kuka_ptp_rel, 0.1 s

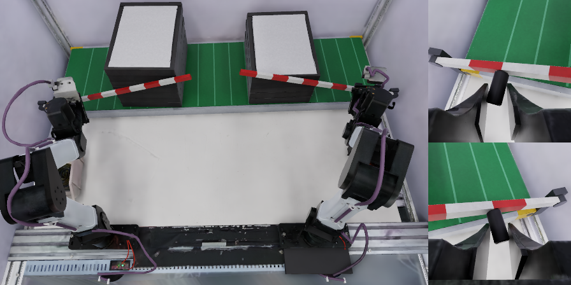R joints -27 92 39 34 -6 -12, 405 -490 124, 90 -31 -32, -27 -95 16, 23. L joints 15 84 32 33 -6 9, 390 434 121, 88 34 -34, 30 -94 -18, 23. Camera -177 -51 953, 46 3 -89, 0 -100 -4

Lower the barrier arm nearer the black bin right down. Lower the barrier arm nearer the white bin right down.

R: PTP_REL {A1 0.07, A2 1.14, A3 -0.63, A4 1.52, A5 0.10, A6 -0.10}
R: GRIP(0.0)
L: PTP_REL {A1 -0.12, A2 1.30, A3 -0.73, A4 1.82, A5 -0.11, A6 -0.01}
L: GRIP(0.0)
